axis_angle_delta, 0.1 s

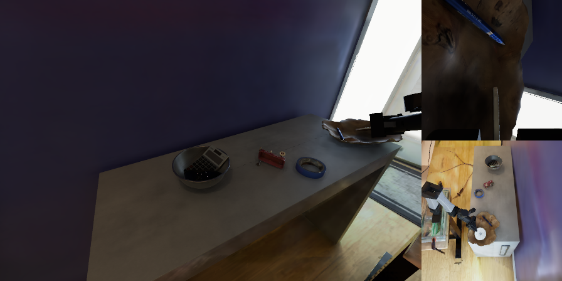R 340 -203 77, 74 -38 -55, 49 -26 83, 6. Camera 129 759 431, 75 -41 -51, -50 -87 -3

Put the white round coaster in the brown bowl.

position: -0.1 0.0 -0.1; rotation: 0.22 0.97 -0.11 0.7; gripper: 0.0
